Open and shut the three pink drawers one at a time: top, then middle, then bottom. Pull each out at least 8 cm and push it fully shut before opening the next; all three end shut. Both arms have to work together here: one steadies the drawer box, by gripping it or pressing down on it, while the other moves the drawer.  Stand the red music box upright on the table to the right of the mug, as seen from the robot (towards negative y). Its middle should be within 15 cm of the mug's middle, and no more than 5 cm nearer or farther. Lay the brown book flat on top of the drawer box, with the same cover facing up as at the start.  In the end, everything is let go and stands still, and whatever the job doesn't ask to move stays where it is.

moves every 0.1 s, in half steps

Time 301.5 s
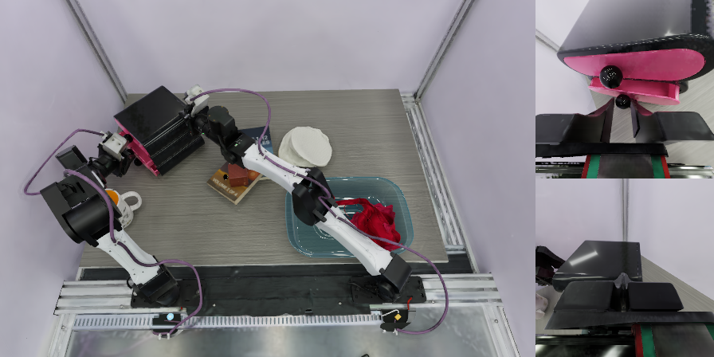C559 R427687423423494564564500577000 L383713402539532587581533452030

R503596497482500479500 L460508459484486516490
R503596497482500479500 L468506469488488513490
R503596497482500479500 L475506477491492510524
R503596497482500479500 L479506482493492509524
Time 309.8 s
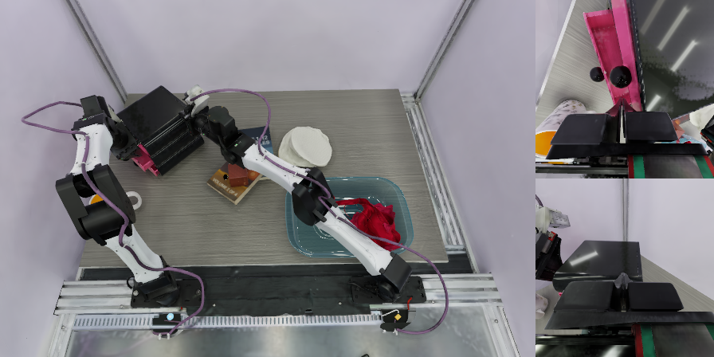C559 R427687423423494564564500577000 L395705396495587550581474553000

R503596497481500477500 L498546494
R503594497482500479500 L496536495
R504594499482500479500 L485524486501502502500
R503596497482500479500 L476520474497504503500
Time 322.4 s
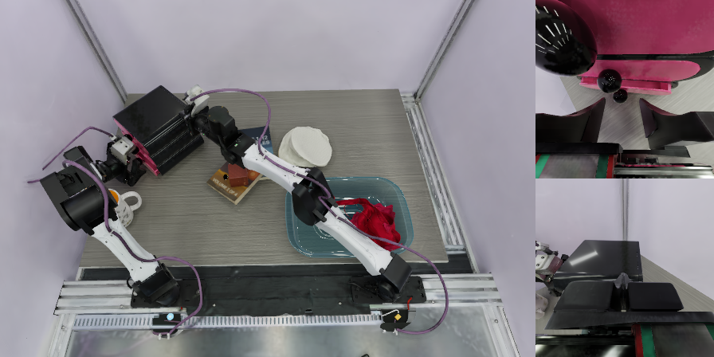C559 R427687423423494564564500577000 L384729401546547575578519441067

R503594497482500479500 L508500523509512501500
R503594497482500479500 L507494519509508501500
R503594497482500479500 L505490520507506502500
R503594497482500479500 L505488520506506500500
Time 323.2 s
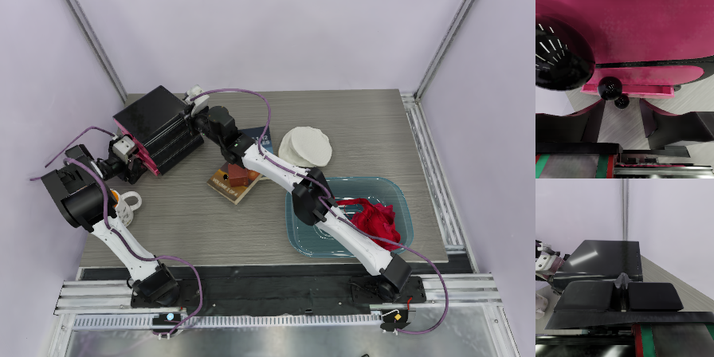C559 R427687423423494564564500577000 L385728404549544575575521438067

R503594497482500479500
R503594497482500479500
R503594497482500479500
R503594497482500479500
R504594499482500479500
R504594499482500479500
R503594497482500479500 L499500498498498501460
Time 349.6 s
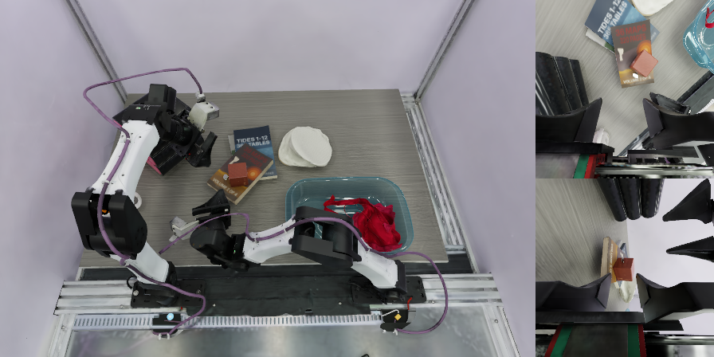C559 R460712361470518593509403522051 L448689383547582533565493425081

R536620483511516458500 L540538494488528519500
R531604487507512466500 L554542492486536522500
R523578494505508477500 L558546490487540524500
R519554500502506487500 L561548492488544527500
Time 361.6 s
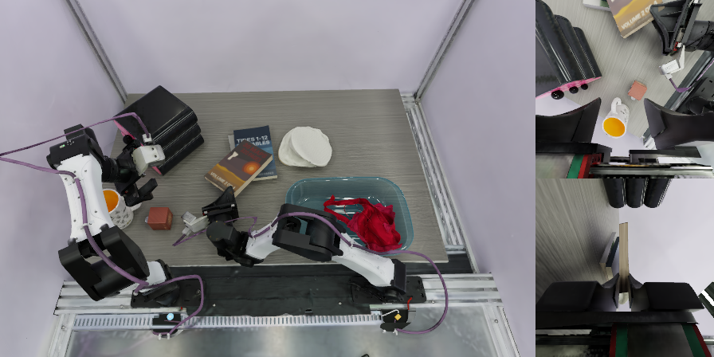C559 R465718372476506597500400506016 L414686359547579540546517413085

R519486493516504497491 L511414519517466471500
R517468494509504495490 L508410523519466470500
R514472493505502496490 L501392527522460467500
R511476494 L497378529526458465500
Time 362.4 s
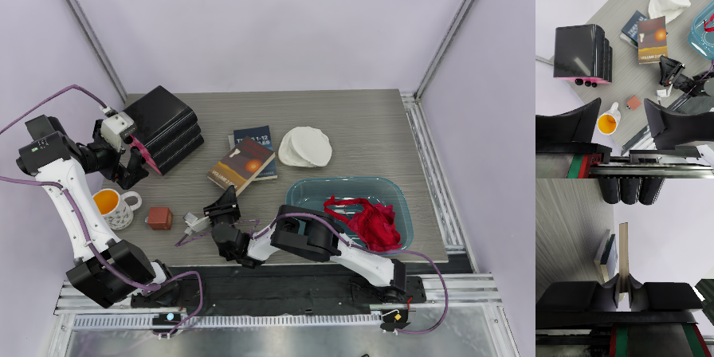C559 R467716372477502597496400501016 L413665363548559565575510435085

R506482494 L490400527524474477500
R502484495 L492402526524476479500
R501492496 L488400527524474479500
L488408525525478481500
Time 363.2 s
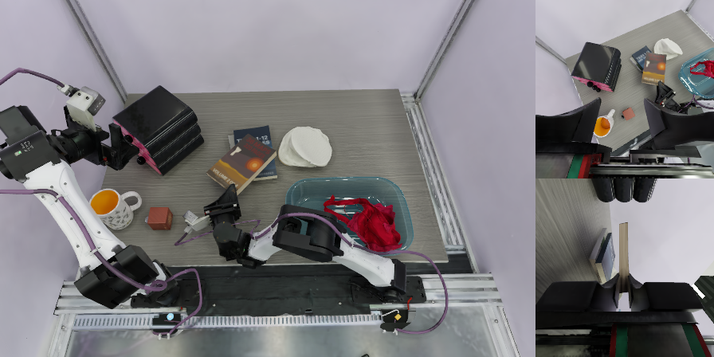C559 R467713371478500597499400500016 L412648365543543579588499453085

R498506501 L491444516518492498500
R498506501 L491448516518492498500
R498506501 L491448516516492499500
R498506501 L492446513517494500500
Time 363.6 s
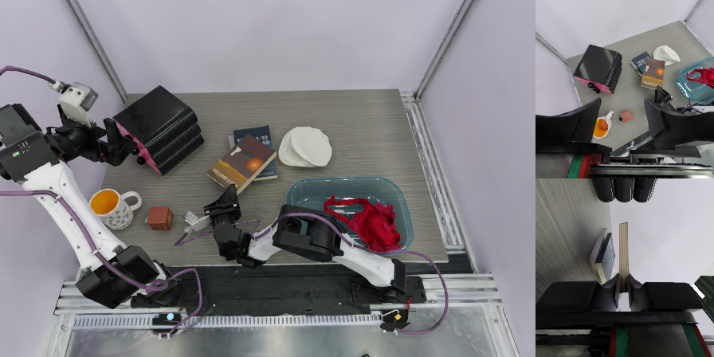C559 R467713371478500597499400500016 L411646366542541581590495456085

R498506501 L494448513518496504500
R498506501 L494456513517498505500
R498506501 L493464511515498507500
R498504501 L493466511515500507500
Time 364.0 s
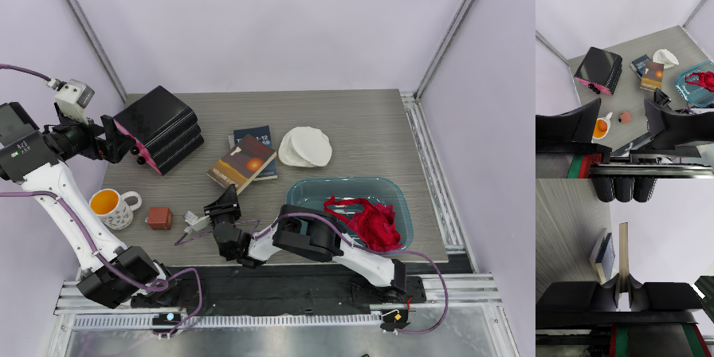C559 R467713371478500597499400500016 L411644366541539582590494458085

R498504501 L493466511515500507500
R498504501 L493466511515500507500
R498504501 L495470510513500508500
R500504500 L496476508511500507500
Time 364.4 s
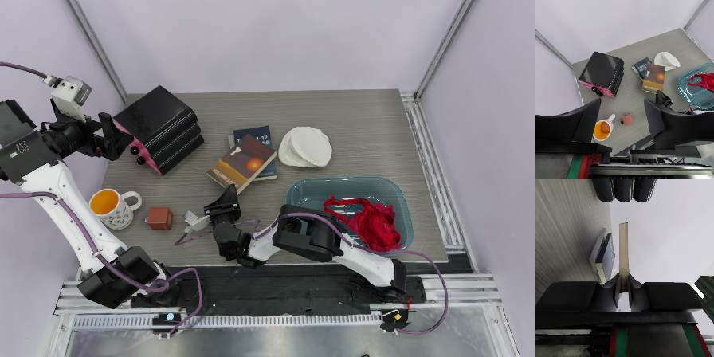C559 R467713371478500597499400500016 L410640368540536584590499457085

R500504500 L497488503506500504500
R500504500 L499496503
R500504500
R500504500
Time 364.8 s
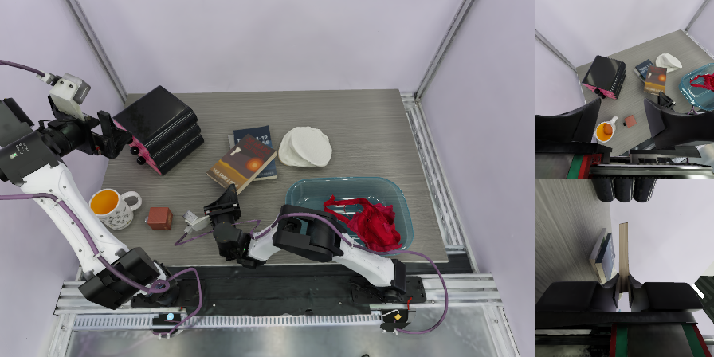C559 R467713371478500597498400500016 L410639368540535585590501457085

R500504500 L500504500
L500504500
L500504500
L500504500
L500504500
L500504500
L500504500
L499504498
L497504499
L499504498
L500504500
L500504500
L498504501
R492460482497492499490 L498504501
R482420462497482497490
R472378450497472499490
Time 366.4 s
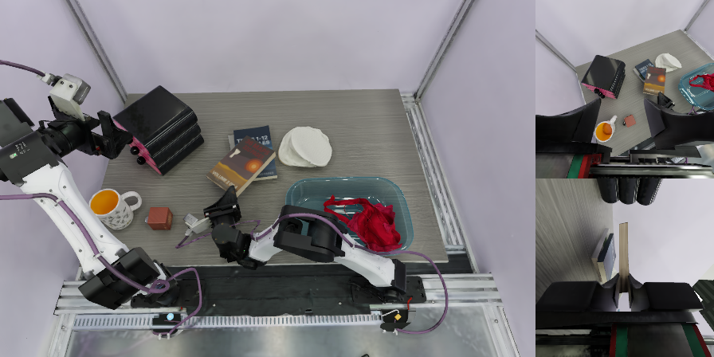C559 R467713369475503597493400502016 L411639368540535585590500457085

R464332445498466505490
R470352464500474511490
R472360480501472508490
R472376493501468502490
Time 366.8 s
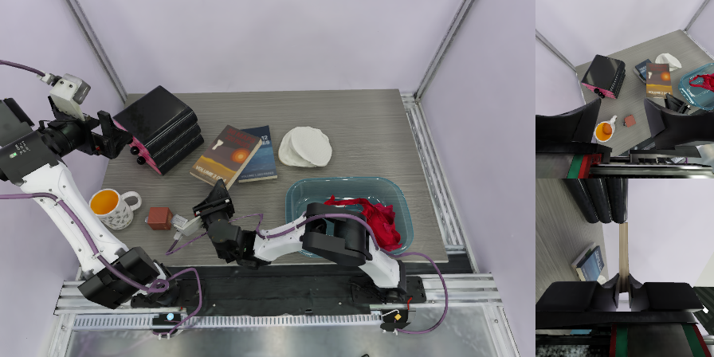C559 R461692363460502592498400501016 L410640368540535585590500457085

R460374508501458497490
R450348520503448501490
R462362520503460509490
R456362545505460513490
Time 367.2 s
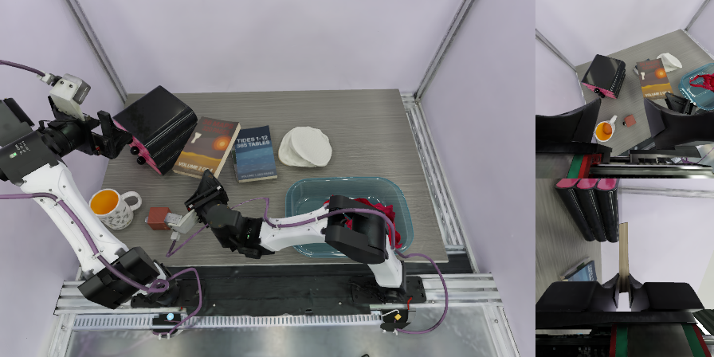C559 R454680364442505581495400502016 L410640368540535585591500458085

R452372561507458513490
R441396574507454508490
R441408580508456510490
R442424575510458509490
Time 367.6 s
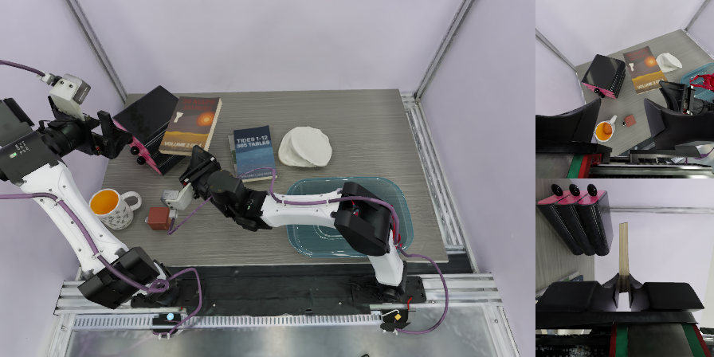C559 R447668376429504570497400502016 L410640368540535585591500458085

R451450547508468506490
R446478544507468502490
R444492547505468502490
R440484565506466506490
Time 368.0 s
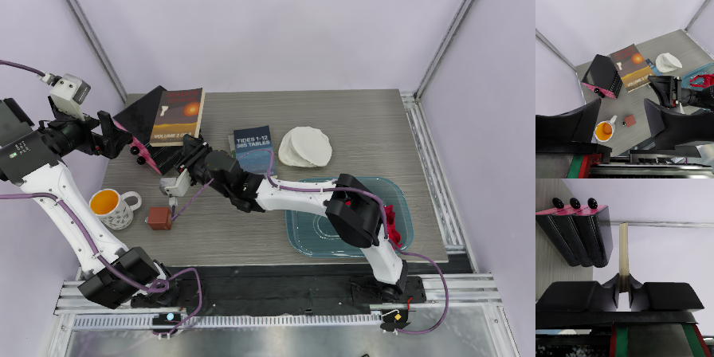C559 R439670383420507559494400504016 L410640368540535585591500458085

R457470553508472510490
R466468561508474512490
R466466561509472514490
R453462565510466516490
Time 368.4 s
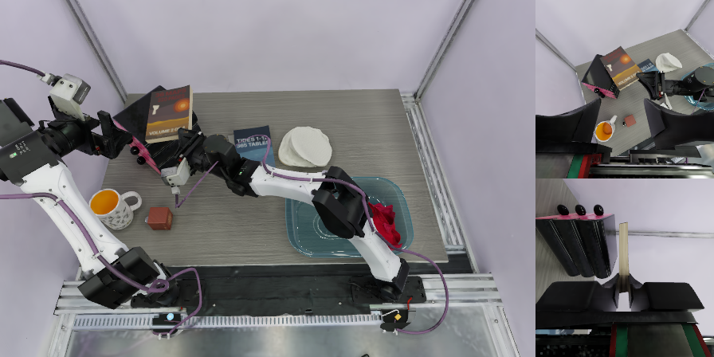C559 R433675393413509549493400505016 L410640368540535585591500458085

R464462549510470516490
R472474542509472514490
R477478531511474513490
R472470529512474517490
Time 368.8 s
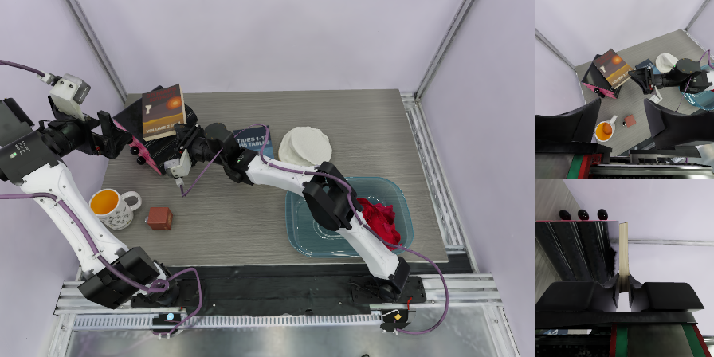C559 R428680400408509539492400506016 L410640368540535585591500458085

R477464525513478519490
R486462520512484517490
R493456515512490517490
R496456512512494517490
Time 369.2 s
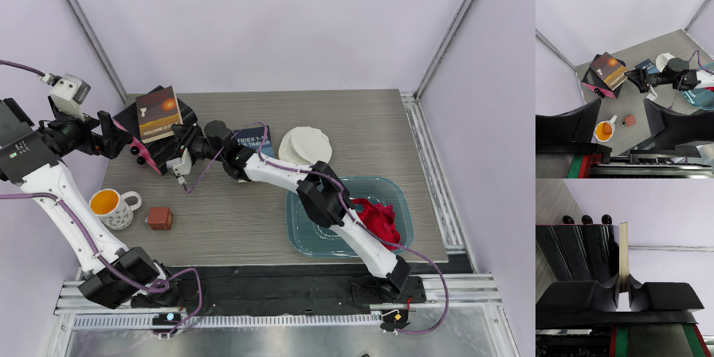C559 R425684402406508532493400506016 L410640368540535585591500458085

R495460510512496515490
R498464511512498515490
R496468512512498515490
R496472512512498515490
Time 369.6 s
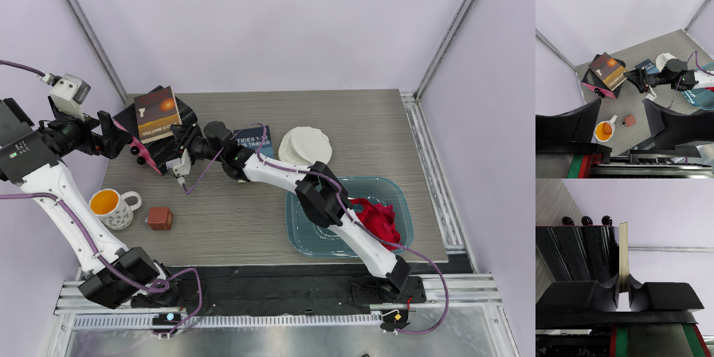C559 R424684402405507531494400505016 L410640368540535585591500458085

R498472513511498513490
R500470513509498514490
R501468510508500512490
R501466510508500512490
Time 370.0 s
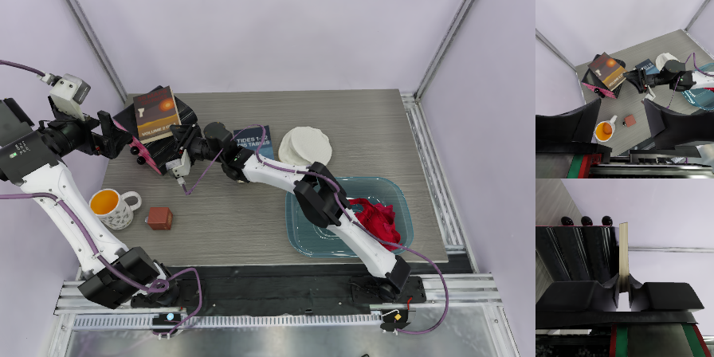C559 R424685403405506531495400504016 L410640368540535585591500458085

R503466509508500512490
R503466509508500512490
R503466509508500512490
R503466509508500510490
R505464507508500510490
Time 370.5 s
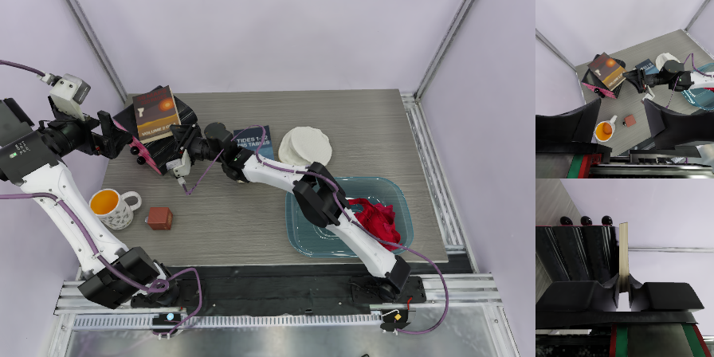C559 R423685403405505531496400503016 L410640368540535585591500458085

R504464505505500509490
R503466501505500509490
R502474499504500505490
R501482497
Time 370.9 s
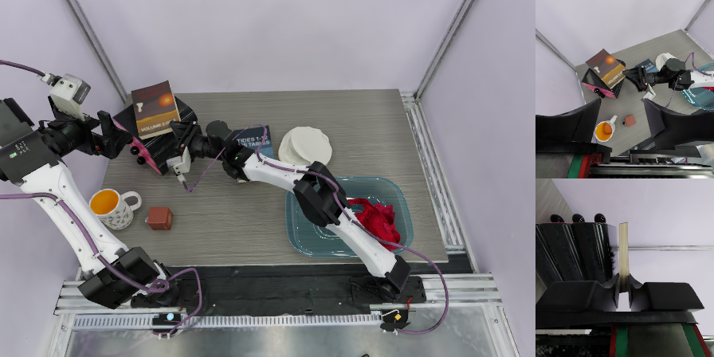C559 R424682404405501531499400501016 L410640368540535585591500458085

R501490496
R501492497
R501492497
R495504498
R491516499
R491524499
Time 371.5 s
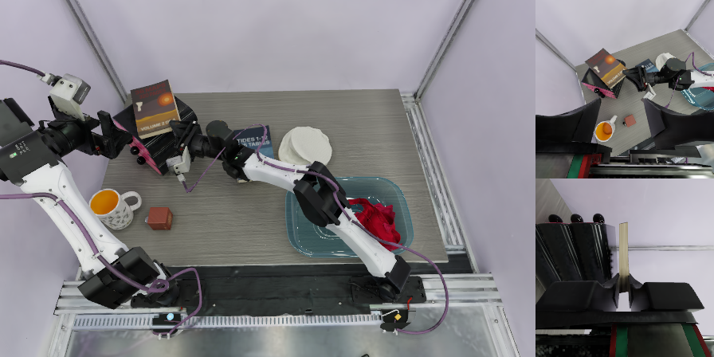C559 R424681404405500531500400501016 L410640368540535585591500458085

R493532498
R493546498
R494556500
R494560500
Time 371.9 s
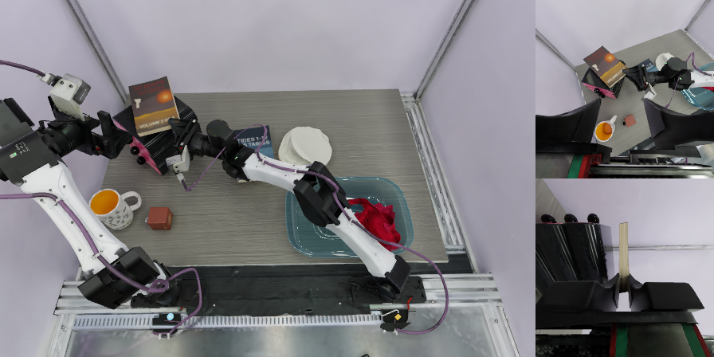C559 R424680405405497531503400499016 L410640368540535585591500458085

R493562498495500493490
R493560498495500493540
R495556498495500493540
R495558498495500491540
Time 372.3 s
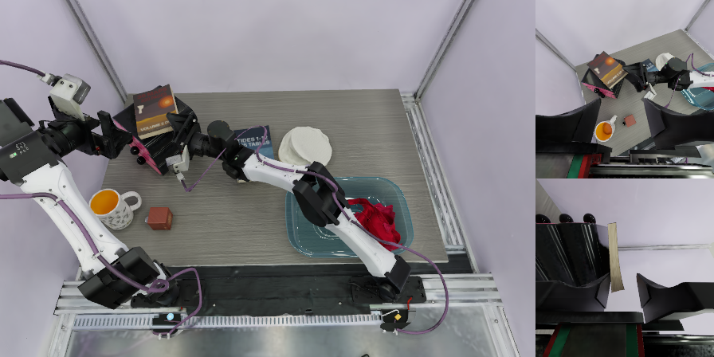C559 R424678405405493531506400496056 L410640368540535585591500458085

R493570498492500488534
R494576500491500486529
R496574501489500487518
R499564503491500486500
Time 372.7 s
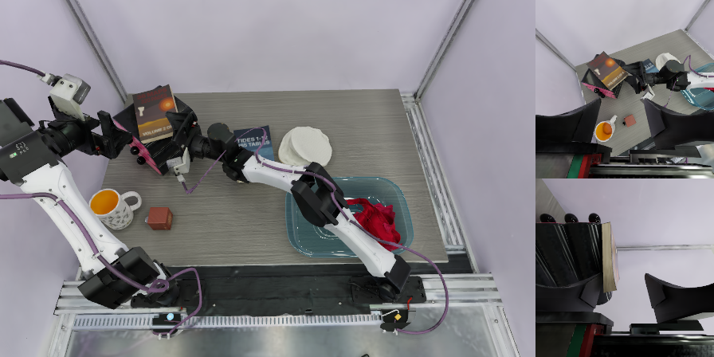C559 R423682405405495531504400497085 L410640368540535585591500458085

R500544500492500490500
R500530500493500492500
R490522482494500494500
R479518465494500494500
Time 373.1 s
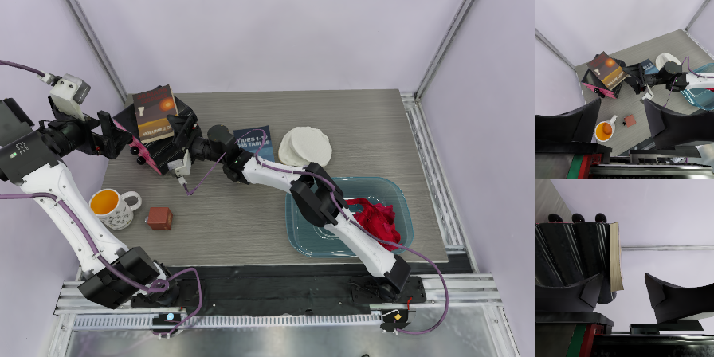C559 R423685405405498531502400498085 L410640368540535585591500458085

R473512452496500495500
R465502436
R481490428
R502480434
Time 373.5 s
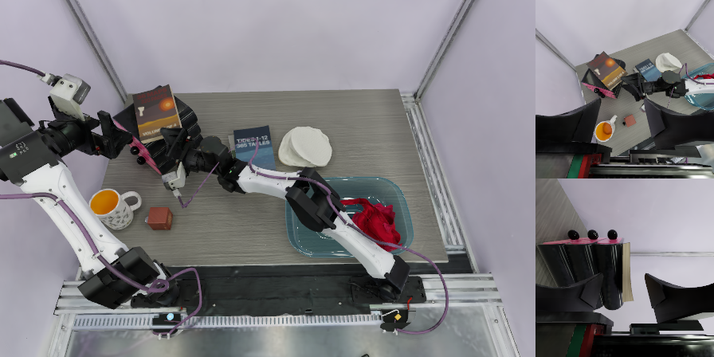C559 R419693395404504529497400502085 L410640368540535585591500458085

R520462448
R530412464507506513500
R529366473512506521500
R518354479515506524500
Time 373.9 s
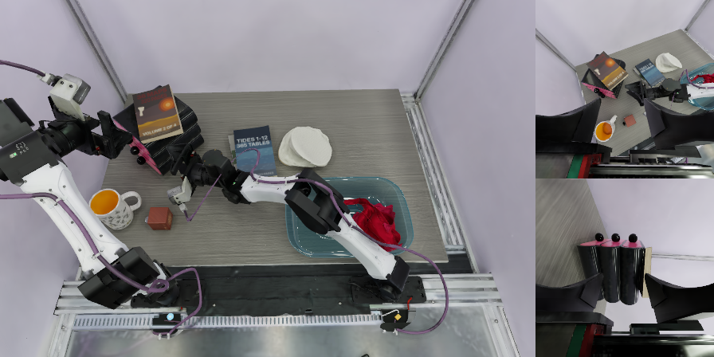C559 R422700390405511530490401506085 L410640368540535585591500458085

R513366476512504523500
R510388475511502519500
R514412474507502514500
R515416476507502514500
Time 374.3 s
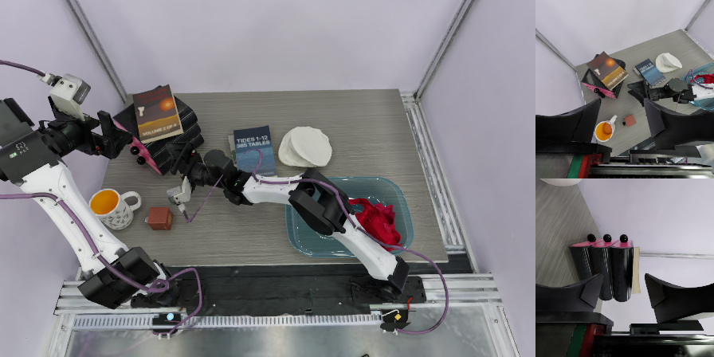C559 R424696387405508530493400504085 L410640368540535585591500458085

R515410476507502514500
R515402476508502516500
R512398479510502518500
R507396483510502518500
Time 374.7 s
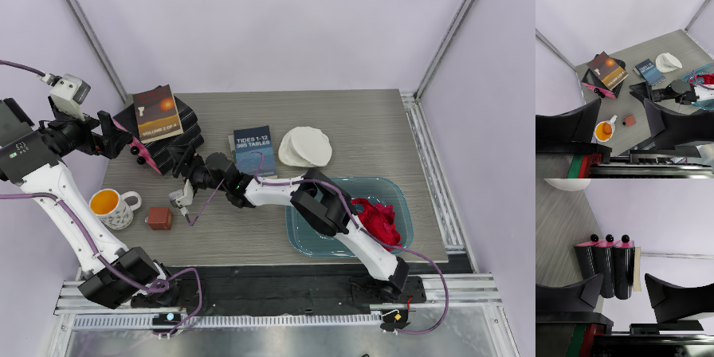C559 R425695385405509530492400504085 L410640368540535585591500458085

R504402488508502518500
R505410490508502516500
R506412492508502516500
R506412492508502516500
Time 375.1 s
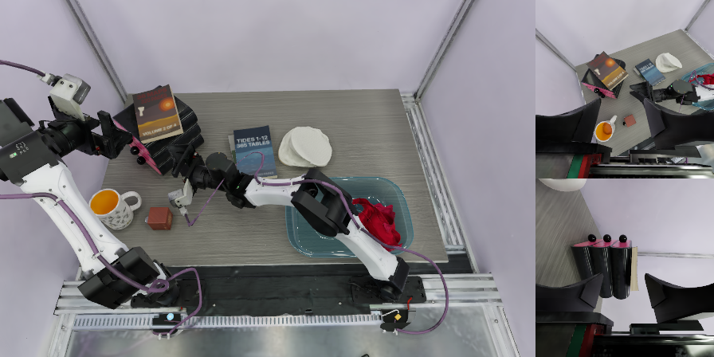C559 R425693385405507531494400503085 L410640368540535585591500458085

R504416492507500514500
R502432493507500513500
R501464496503500508500
hold
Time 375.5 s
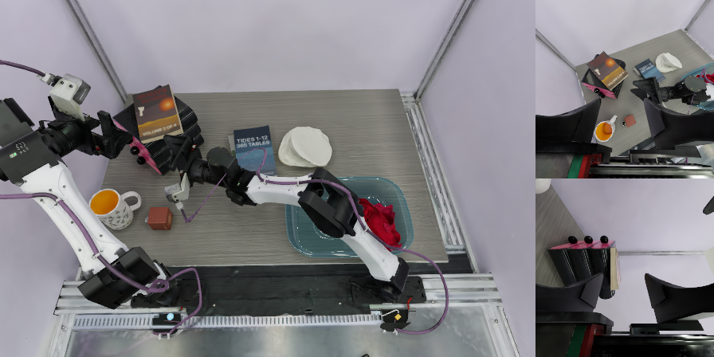C559 R426681384405498531502400499085 L410640368540535585591500458085

R497520503
R497524503496500495500
R497524503496500495500
R497524503496500495500
R497522503
R497522503
R497522503
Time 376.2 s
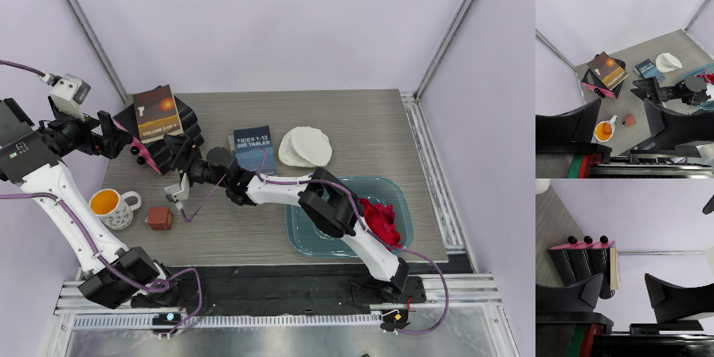C559 R426681384405498531502400499085 L410640368540535585591500458085

R499520503
R499516503
R499514503
R499514503
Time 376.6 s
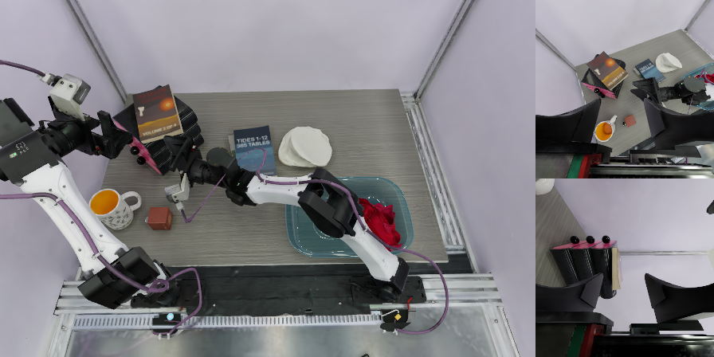C559 R426683384405500531500400500085 L410640368540535585591500458085

R499510503
hold
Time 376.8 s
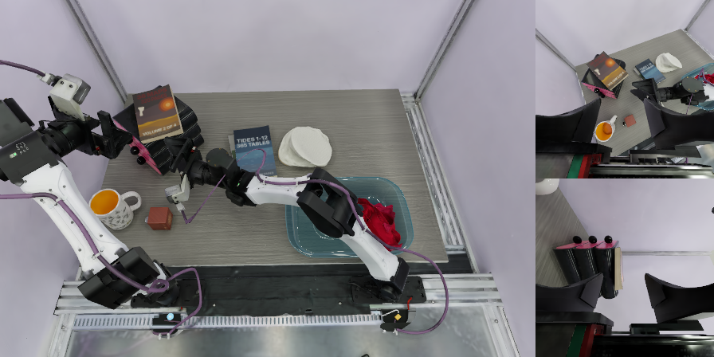C559 R426684384405500531500400501085 L410640368540535585591500458085

done
